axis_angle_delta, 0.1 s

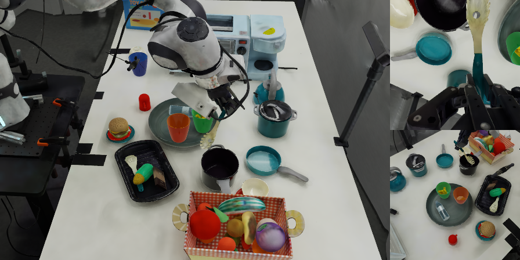R 741 -151 227, 28 29 -91, -69 72 2, 19. Camera 666 -1040 975, -1 73 -68, 100 2 1

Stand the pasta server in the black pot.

position: 4.4 -3.9 -2.6; rotation: -0.21 0.09 -0.97 9.6; gripper: 0.0
